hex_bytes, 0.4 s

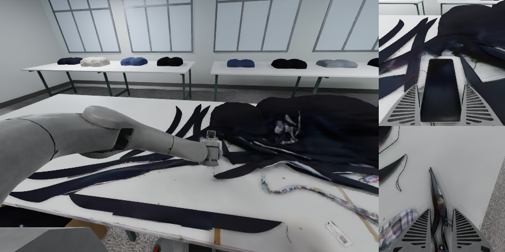R 747 572 190, 39 91 13, 31 0 -95, 51. L 105 572 658, 13 64 75, 99 0 -16, 103. Base. Camera 593, -1 52 85, 100 2 0

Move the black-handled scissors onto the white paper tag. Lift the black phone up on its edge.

8157FE8027FD80A8029017EE8018068037FD806217800800800
